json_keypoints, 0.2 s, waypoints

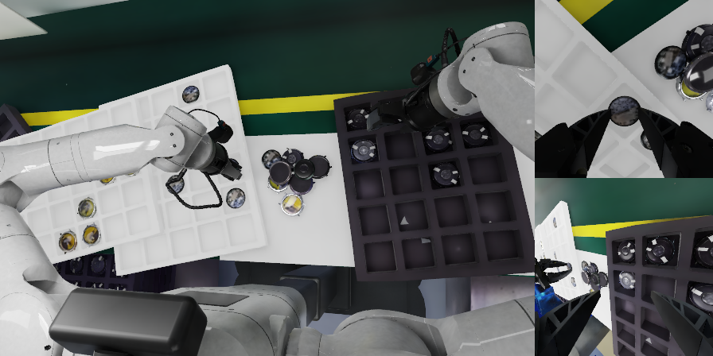R 359 -228 114, -6 54 -84, 8 -84 -54, 75. L 303 138 37, 0 0 -100, -51 -86 0, 50. Camera 143 -197 865, 15 27 -95, 4 -96 -27
{"right": {"points": [365.8, -292.6, 214.9, 354.9, -187.9, 140.1, 362.4, -267.6, 88.2]}, "left": {"points": [303.7, 138.0, 156.8, 285.3, 108.3, 36.9, 321.1, 167.9, 36.8]}}

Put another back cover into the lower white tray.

{"right": {"points": [366.7, -292.9, 214.9, 355.4, -188.1, 140.2, 363.2, -268.1, 88.1]}, "left": {"points": [303.6, 138.5, 155.7, 282.0, 103.8, 35.6, 324.4, 174.1, 35.8]}}
